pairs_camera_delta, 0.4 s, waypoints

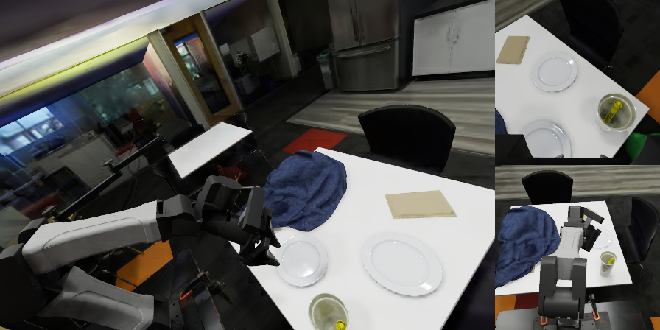R 66 213 471, 92 38 11, -17 63 -76, 42. Camera 692, -39 -77 -50

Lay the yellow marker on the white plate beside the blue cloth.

position x=+33 y=+50 z=-16 rotation rx=+6.0 ry=+15.3 rz=+11.0 grip=-9
